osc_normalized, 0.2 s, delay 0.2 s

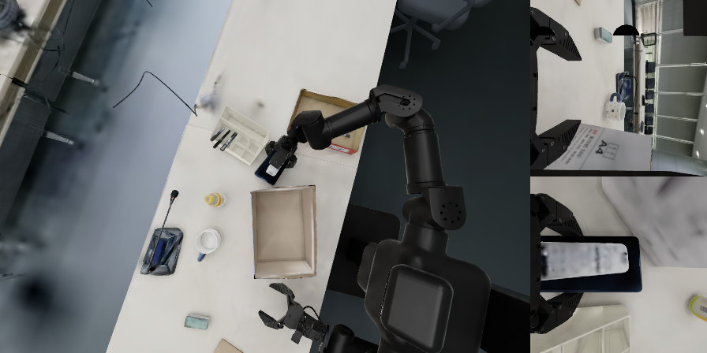R 442 -350 16, 10 25 -96, 94 -35 0, 96. L 370 233 83, 95 -14 -29, -14 -99 2, 108. Camera 455 -139 1056, 2 -12 -99, -97 -25 1

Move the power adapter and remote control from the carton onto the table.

[0.002, 0.002, -0.003, 0.000, 0.000, 0.000, -0.03, 0.000, 0.000, 0.000, 0.000, 0.000, 0.000, -1.00]
